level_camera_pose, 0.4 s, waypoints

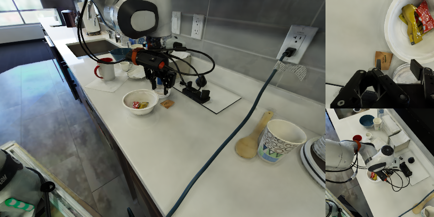R -13 317 518, 1 100 5, -80 -2 60, 55. Camera 404, 0 63 78, 100 1 0
R497579380501600505420498560055

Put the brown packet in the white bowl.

R510585386500600500437500578055
